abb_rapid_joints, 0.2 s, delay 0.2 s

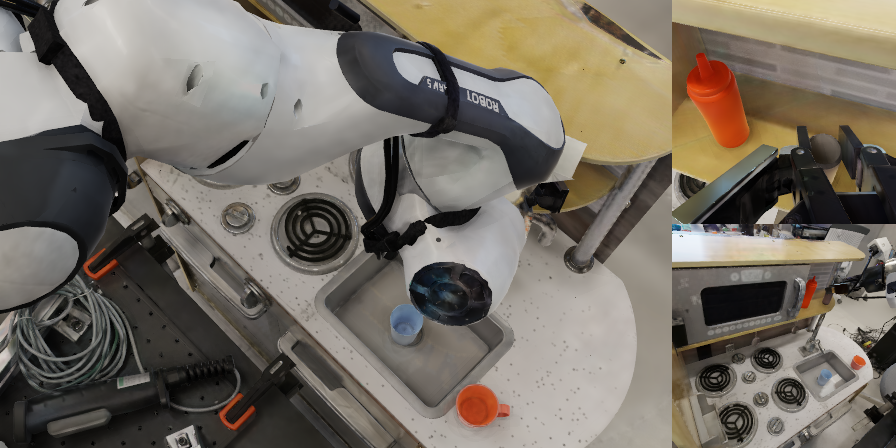R joints -5 33 -13 -110 107 143 50, 714 -139 308, 76 31 -57, 38 -92 0, 27. Camera 229 -361 1155, 29 32 -90, 74 -67 0
MoveAbsJ [-4.7,33.0,-12.8,-109.7,107.3,143.4,50.1], vmax, fine, tool0;
g_MoveTo 26.7;

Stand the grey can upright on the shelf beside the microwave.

MoveAbsJ [-3.9,34.1,-12.8,-108.5,109.5,144.8,50.7], vmax, fine, tool0;
g_MoveTo 0.0;
